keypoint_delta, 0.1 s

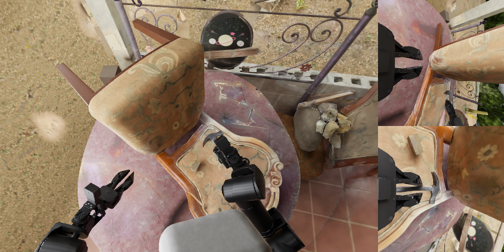R 100 840 329, -21 72 66, 83 -22 51, 22. L -324 801 191, 38 46 80, 91 -1 -42, 19. Camera 960, -6 88 47, 100 6 0

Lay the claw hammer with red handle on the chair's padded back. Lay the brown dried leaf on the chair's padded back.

R486515490517496510481506488 L464508511493496505505496499
